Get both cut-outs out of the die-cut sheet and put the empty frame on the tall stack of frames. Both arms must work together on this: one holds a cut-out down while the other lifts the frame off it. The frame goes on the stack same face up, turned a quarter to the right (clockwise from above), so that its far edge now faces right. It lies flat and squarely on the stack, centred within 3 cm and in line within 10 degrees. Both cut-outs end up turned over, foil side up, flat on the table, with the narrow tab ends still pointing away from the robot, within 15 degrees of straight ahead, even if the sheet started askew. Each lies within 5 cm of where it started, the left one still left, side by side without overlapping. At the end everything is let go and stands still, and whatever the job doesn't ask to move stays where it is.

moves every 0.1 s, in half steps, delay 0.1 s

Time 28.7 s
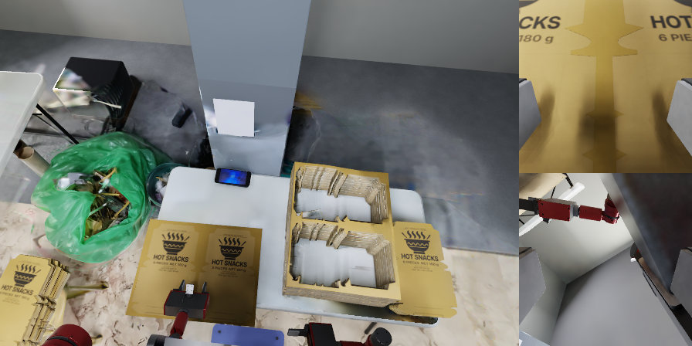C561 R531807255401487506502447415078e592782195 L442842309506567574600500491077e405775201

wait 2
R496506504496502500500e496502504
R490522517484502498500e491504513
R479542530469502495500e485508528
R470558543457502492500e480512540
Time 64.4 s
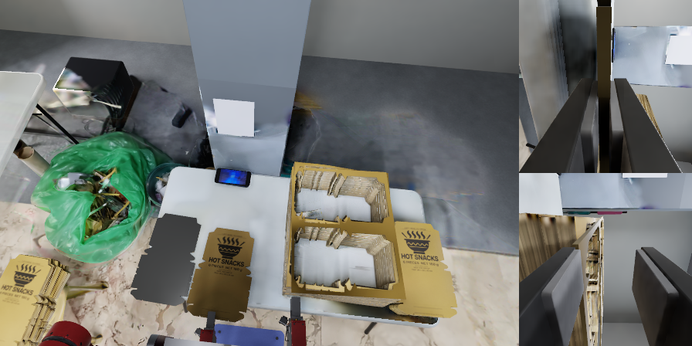C561 R536791289503501600500400501030e548748169 L462836282505514599501401514005e410782219

L500496498
hold
hold
L501494512501498492496
L502488522500498482496
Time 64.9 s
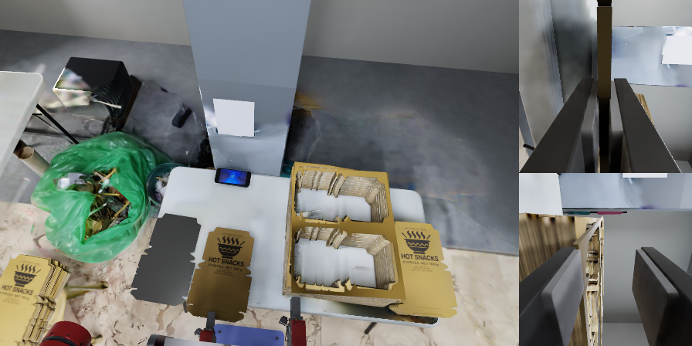C561 R536791289503501600500400501030e548748169 L462835282505512599499401512005e409782218

L503486526500498480496
L500490518500498484496
L502488520500498482496
L502486522500498478496
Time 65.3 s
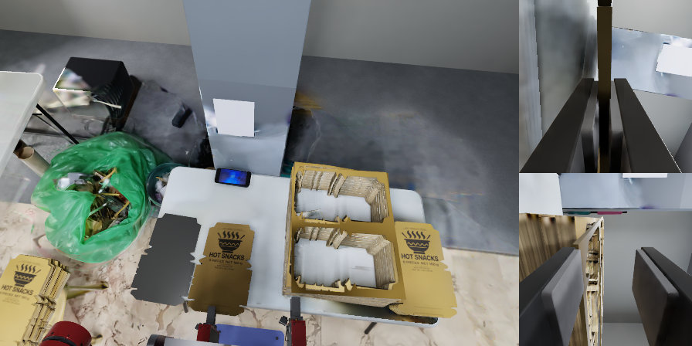C561 R536791289503501600500400501030e548748169 L462832287505512599485402512005e407782218

L502486524500498476496
L502490516500498484496
L501488514500498484496
L502486520500498476496
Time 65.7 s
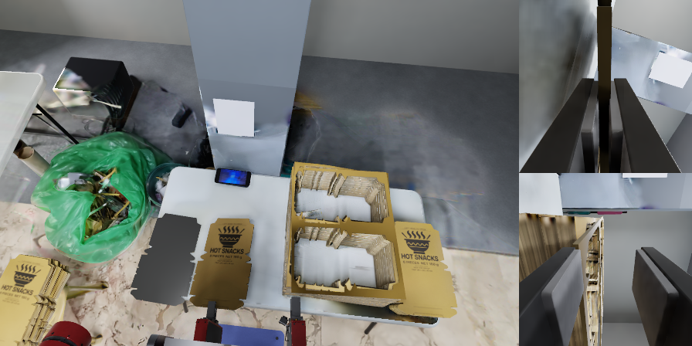C561 R536791289503501600500400501030e548748169 L463830291505511599471405512005e405783218

L502486520500498476496
L504484520499500474496
L504480520501500468496
L501486512500498478496
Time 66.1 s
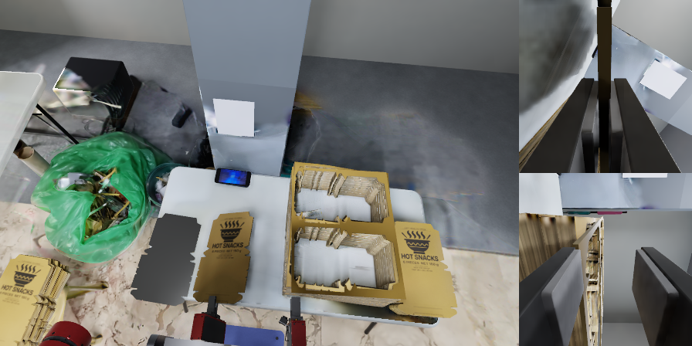C561 R536791289503501600500400501030e548748169 L464827295507511599455412513005e404783218

L503488510500498478496
L503484510499500466496
L503482508500500464496
L502482502500500464496
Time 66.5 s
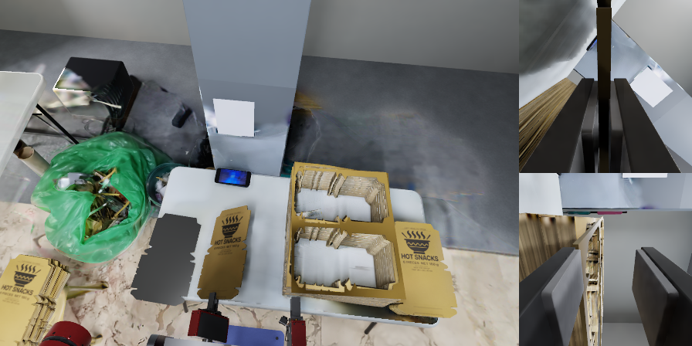C561 R536791289503501600500400501030e548748169 L464824297508510599436424512005e402784219

L506484499498500464496
L504486500498500464496
L504488500498500462496
L504490500496500464496e497496486
